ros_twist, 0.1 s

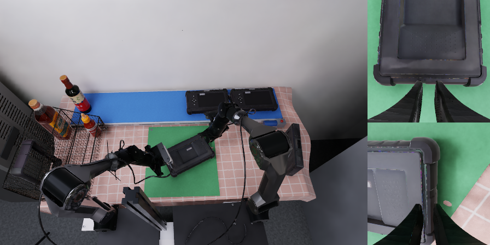R 298 -140 68, -10 26 -96, 38 -88 -28, 11. L 204 73 65, 20 -45 -87, -91 -40 0, 12. Camera -140 -20 965, 51 -1 -86, -5 -100 -2

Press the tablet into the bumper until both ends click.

right_twist: {linear: {x: -0.018, y: 0.029, z: 0.001}, angular: {x: -0.17, y: 0.00, z: -0.74}}
right_gripper: {position: 0.054}
left_twist: {linear: {x: 0.015, y: -0.016, z: 0.005}, angular: {x: 0.15, y: 0.04, z: -0.02}}
left_gripper: {position: 0.054}
